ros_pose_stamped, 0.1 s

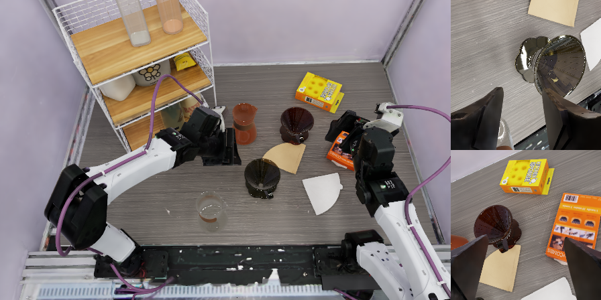R 300 -296 221, 95 -15 -27, -23 -93 -30, 86. L 262 21 130, 38 -52 -76, -26 -85 45, 42. Camera -179 6 958, 50 3 -87, -1 -100 -4
right_pose: {position: {x: 0.2997, y: -0.2962, z: 0.2212}, orientation: {x: -0.775, y: 0.184, z: -0.603, w: 0.049}}
right_gripper: {position: 0.0862}
left_pose: {position: {x: 0.2622, y: 0.0215, z: 0.1304}, orientation: {x: 0.936, y: -0.075, z: 0.225, w: 0.261}}
left_gripper: {position: 0.0423}

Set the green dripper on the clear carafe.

right_pose: {position: {x: 0.2997, y: -0.2962, z: 0.2213}, orientation: {x: -0.775, y: 0.184, z: -0.603, w: 0.049}}
left_pose: {position: {x: 0.2596, y: 0.0078, z: 0.1355}, orientation: {x: 0.935, y: -0.082, z: 0.201, w: 0.279}}
left_gripper: {position: 0.0416}
